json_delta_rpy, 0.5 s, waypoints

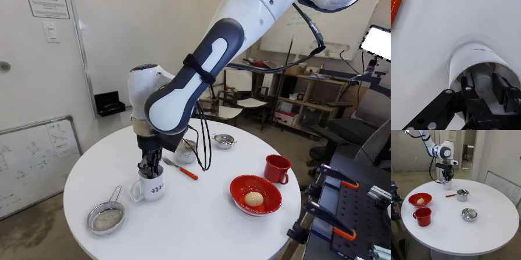R 628 227 82, -3 0 -100, -45 89 1, 29. Camera 231 523 510, 55 -70 -47, -77 -64 6

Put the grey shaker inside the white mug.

{"arm": {"position": {"x": 4.7, "y": 2.3, "z": -4.5}, "rotation": {"roll": 0.3, "pitch": -1.4, "yaw": -0.1}, "grip": 0.00}}
